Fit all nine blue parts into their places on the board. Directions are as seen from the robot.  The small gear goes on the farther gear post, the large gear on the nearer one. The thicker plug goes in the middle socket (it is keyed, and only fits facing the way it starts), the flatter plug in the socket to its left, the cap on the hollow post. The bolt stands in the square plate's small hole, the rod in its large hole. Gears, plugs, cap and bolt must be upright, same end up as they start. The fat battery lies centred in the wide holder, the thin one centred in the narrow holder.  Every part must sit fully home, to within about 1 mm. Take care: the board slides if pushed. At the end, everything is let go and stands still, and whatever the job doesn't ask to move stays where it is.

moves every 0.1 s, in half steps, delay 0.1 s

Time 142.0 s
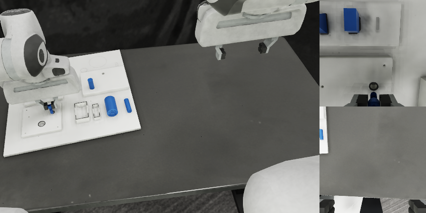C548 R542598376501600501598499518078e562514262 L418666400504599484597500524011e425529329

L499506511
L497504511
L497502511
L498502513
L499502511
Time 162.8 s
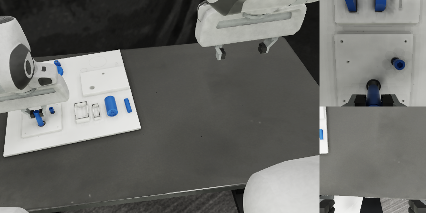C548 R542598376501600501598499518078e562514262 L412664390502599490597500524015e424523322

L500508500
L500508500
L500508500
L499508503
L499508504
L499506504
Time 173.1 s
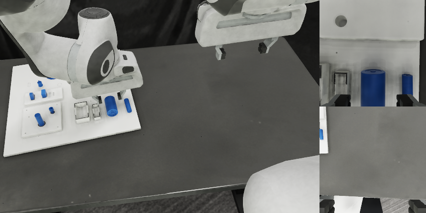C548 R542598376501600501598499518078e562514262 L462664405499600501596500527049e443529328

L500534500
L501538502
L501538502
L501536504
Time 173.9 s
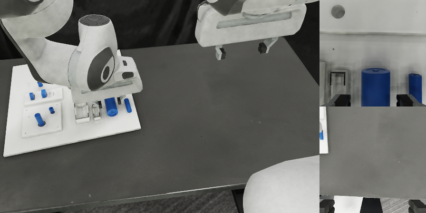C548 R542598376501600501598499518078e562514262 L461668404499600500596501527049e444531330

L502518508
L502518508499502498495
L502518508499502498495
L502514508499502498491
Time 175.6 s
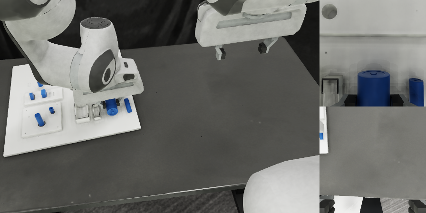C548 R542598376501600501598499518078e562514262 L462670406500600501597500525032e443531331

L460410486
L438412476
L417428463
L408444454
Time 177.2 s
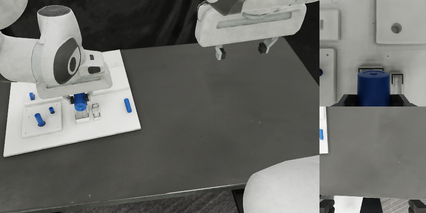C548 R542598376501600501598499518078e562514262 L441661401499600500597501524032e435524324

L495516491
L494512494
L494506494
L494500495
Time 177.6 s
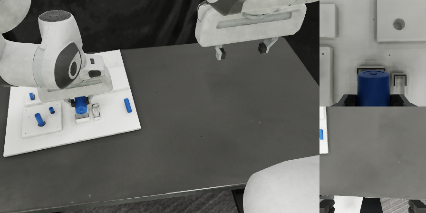C548 R542598376501600501598499518078e562514262 L441663401499600500597501524032e435526326

L494496495
L495494497
L495494497
L496496495
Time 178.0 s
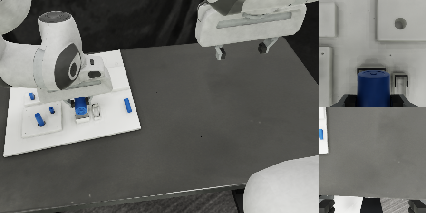C548 R542598376501600501598499518078e562514262 L440664401500600500597500524032e434526326

L498496494
L500496494
L502496493
L503496495
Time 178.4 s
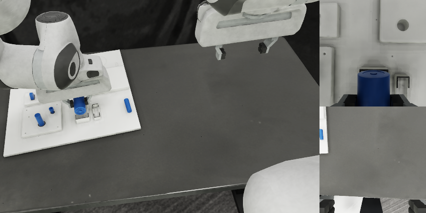C548 R542598376501600501598499518078e562514262 L440664401500600500597500526032e434526326

L503494495
L503494497
L503494497
L501494497
L501496497
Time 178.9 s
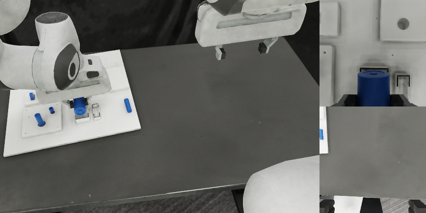C548 R542598376501600501598499518078e562514262 L440664401500600500597499526032e434526326

L502500499
L500504500501502502500
L500506500
L498506501
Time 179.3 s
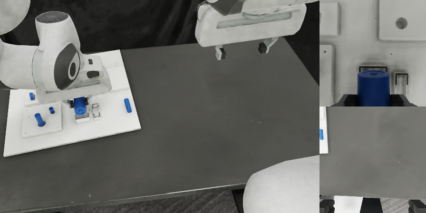C548 R542598376501600501598499518078e562514262 L440663400500600501597500525032e435525325

L498510501
L498512501
L497512503
L497510503
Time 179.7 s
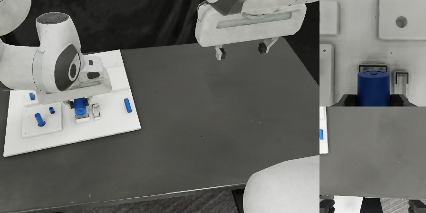C548 R542598376501600501598499518078e562514262 L440663400500600501597500525032e435525325

L497510505
L497510505
L499510504
L499510504
L499510504
L499510504
L499508504
L499506504
L500502506
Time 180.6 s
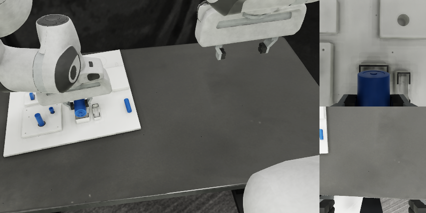C548 R542598376501600501598499518078e562514262 L440665399500600501597500525032e435526326

L498500507
L498498507
L499500504
hold
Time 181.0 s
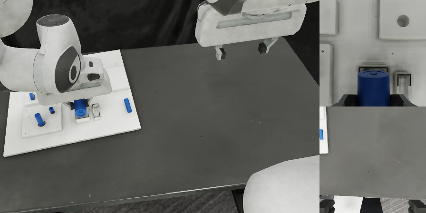C548 R542598376501600501598499518078e562514262 L440665400500600501597500525032e435526326

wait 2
L500502500
L500504500
L500506500
L500508500
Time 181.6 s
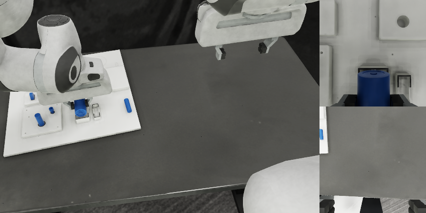C548 R542598376501600501598499518078e562514262 L440665400500600501597500524032e435527327

L500512500
L500516500
L500512500
L501512502
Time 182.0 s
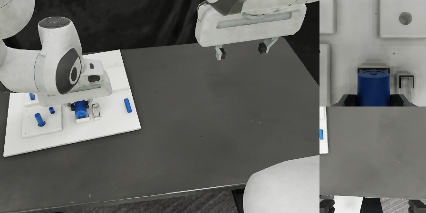C548 R542598376501600501598499518078e562514262 L440667400500600500597500524032e435527328

L501512502
L501510502
L501510502
L501508502
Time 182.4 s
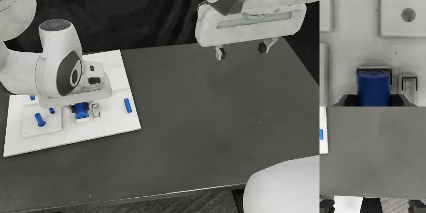C548 R542598376501600501598499518078e562514262 L440669400500600500597500524032e435528329

L501506504
L501504502
hold
hold
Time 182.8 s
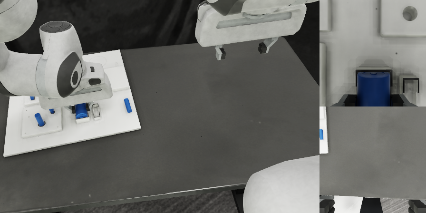C548 R542598376501600501598499518078e562514262 L440669400500600500597500524032e435529329

hold
hold
hold
hold
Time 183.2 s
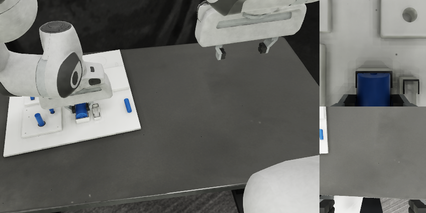C548 R542598376501600501598499518078e562514262 L440669400500600501597500524032e435529330

hold
L500500500500498500514
L499500498500498500507
hold
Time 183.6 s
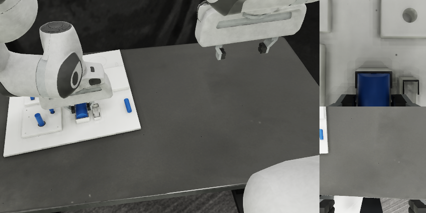C548 R542598376501600501598499518078e562514262 L440670400500600501597500525040e435529330

L499500498500500500495
hold
hold
hold
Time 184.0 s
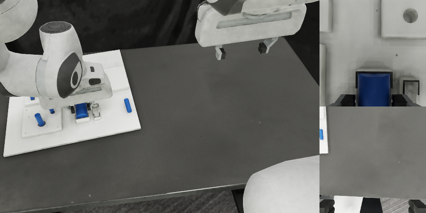C548 R542598376501600501598499518078e562514262 L440669401500600501597500525038e435529329

hold
L501482496
L500464494
L502442493
L502420493
L519416494
L536420493
L562444497
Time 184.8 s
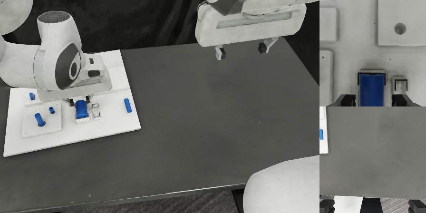C548 R542598376501600501598499518078e562514262 L441662403499600502597500525038e436526326

L584468499496498499500
L589486503
L593496510496498499495
L592502519496498499495
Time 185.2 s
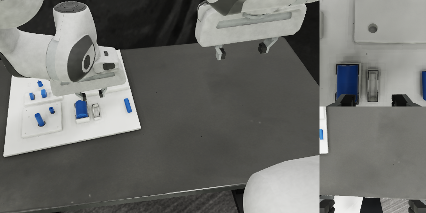C548 R542598376501600501598499518078e562514262 L452658403499600502597500525037e439524323

L589508524496498499495
L586514527
L579516525
L564514524
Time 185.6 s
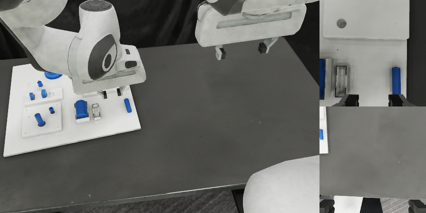C548 R542598376501600501598499518078e562514262 L466658405500600502596500526031e444526324

L544522520
L528528514
L516530512
L512528511
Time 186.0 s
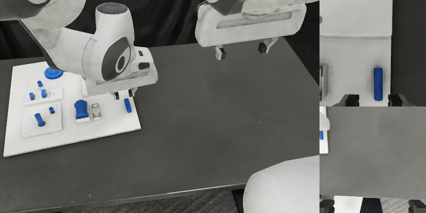C548 R542598376501600501598499518078e562514262 L472662406499600502597500526030e448529327

L512520511
L510516512
L510514512
L509516510
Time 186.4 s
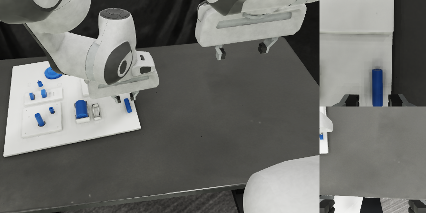C548 R542598376501600501598499518078e562514262 L473665406499600500596501526030e448531330

L507518510
L507516510
L507510510
L507506510
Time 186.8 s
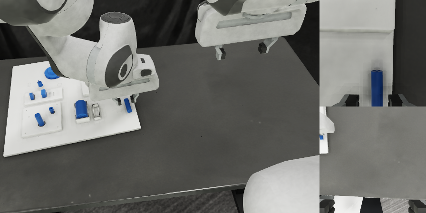C548 R542598376501600501598499518078e562514262 L473668406499600500596501526030e449533331

L506500511
L506498511
L505498509
L505498509
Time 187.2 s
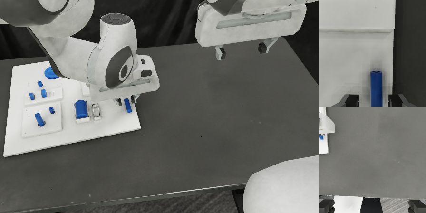C548 R542598376501600501598499518078e562514262 L473668407499600500596501526030e449533332

L504500507
L504500505
hold
hold
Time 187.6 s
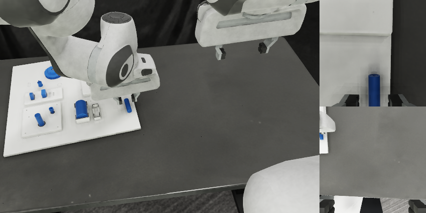C548 R542598376501600501598499518078e562514262 L474668408500600501596500526030e449533332

hold
hold
hold
hold
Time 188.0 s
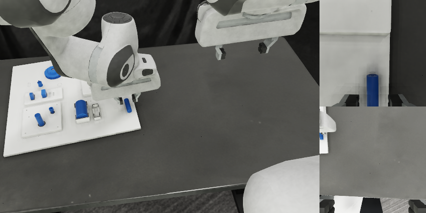C548 R542598376501600501598499518078e562514262 L474668408500600501596500526030e449534332

hold
L499500498500498500500
L499502498
L499508498
L499514498
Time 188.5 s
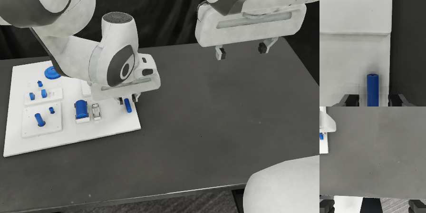C548 R542598376501600501598499518078e562514262 L474668408499600500596500527030e449534332

L499514498
L500518500
L501520502
L501518504
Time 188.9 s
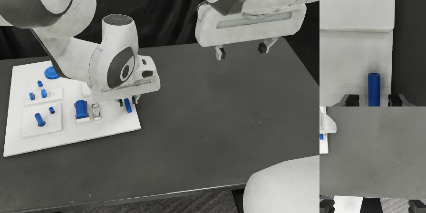C548 R542598376501600501598499518078e562514262 L474670407499600499596501527030e449534333

L502516506
L502516506
L500512506
L500508506
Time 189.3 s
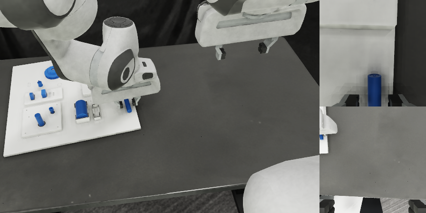C548 R542598376501600501598499518078e562514262 L474672407499600499596501527030e449536334

L500506506
L500504506
L500504506504500499495
L500504506504500499495
L499504504504500499491
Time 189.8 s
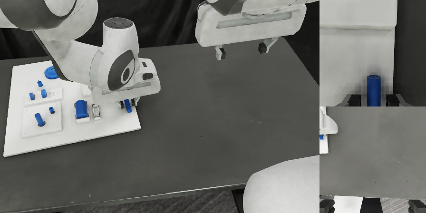C548 R542598376501600501598499518078e562514262 L474672407499600499596501527024e450536334

L499504503502500499491
L498502501500500500491
L498500501500500500493
L498500501500500500495
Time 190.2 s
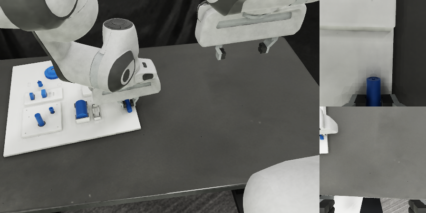C548 R542598376501600501598499518078e562514262 L474673408500600500596500527014e450536334

L498500501500500500495
L497500499500500500506
hold
hold
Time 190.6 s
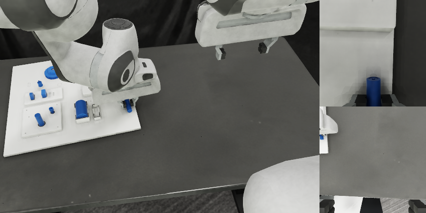C548 R542598376501600501598499518078e562514262 L474673408500600500596500527014e449536334

hold
L499482498
L499462498
L491442497
L483424493
L456424480
L431432467498504501500
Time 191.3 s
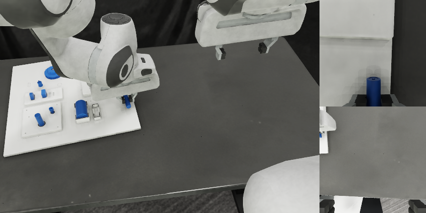C548 R542598376501600501598499518078e562514262 L473668410500600502596500528014e448534333

L440452462496506501500
L430460457496508499500
L427462454496508499500
L446466461497508499500
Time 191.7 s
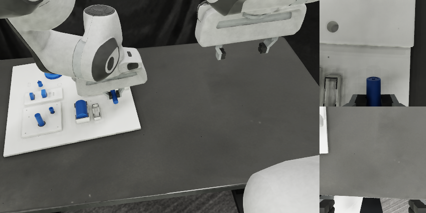C548 R542598376501600501598499518078e562514262 L463663408499600502596500528014e444530329

L444468461497508499500
L448468462499508498500
L459472465499508498500
L471488469499506498500
